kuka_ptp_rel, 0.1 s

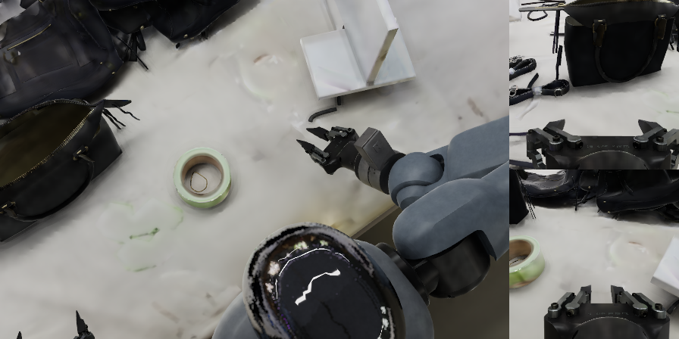R joints -30 -6 -61 140 67 9 38, 319 -252 86, 74 18 -65, 24 -97 0, 27. L joints 108 -81 -73 -135 -13 33 46, 301 331 112, 79 -22 -57, -26 -96 1, 103. Camera 5 94 1455, 22 -16 -96, -58 -81 0

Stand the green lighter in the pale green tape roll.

R: PTP_REL {A1 -0.78, A2 -1.45, A3 -1.03, A4 -0.87, A5 -1.44, A6 3.47, A7 -1.81}
R: GRIP(34.0)
